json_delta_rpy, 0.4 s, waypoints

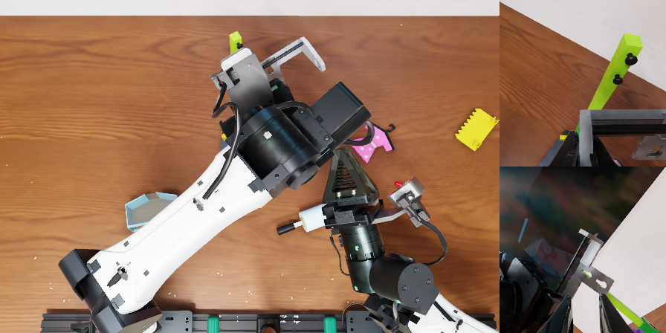R 245 -95 339, 90 25 36, 43 -46 -78, 15. L 339 51 359, 78 37 -50, 51 -85 16, 6. Camera 29 36 909, 33 0 -94, 0 -100 0

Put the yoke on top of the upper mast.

{"right": {"position": {"x": 0.1, "y": -0.2, "z": -0.1}, "rotation": {"roll": 0.0, "pitch": 0.0, "yaw": -0.1}, "grip": 0.16}, "left": {"position": {"x": 10.8, "y": 28.6, "z": 16.8}, "rotation": {"roll": 15.1, "pitch": -8.4, "yaw": -0.5}, "grip": 0.00}}
